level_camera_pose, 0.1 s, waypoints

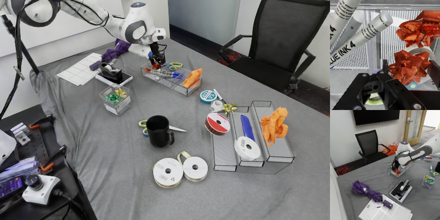R -86 584 991, 14 98 15, -73 0 68, 64. Camera 625, -5 68 73, 100 7 0
R479646498514598515427500568064

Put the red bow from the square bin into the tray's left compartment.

R479642498514598515427500569064
